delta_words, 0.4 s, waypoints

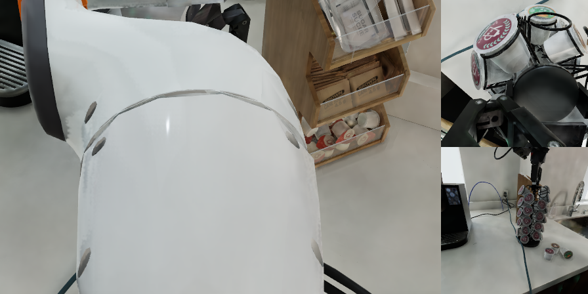R -31 574 495, 0 100 0, 91 0 41, 67. Camera 898, 1 82 57, 100 -1 0

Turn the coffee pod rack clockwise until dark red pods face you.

R right 1 down 2 near 1 tipaway 0 open 20
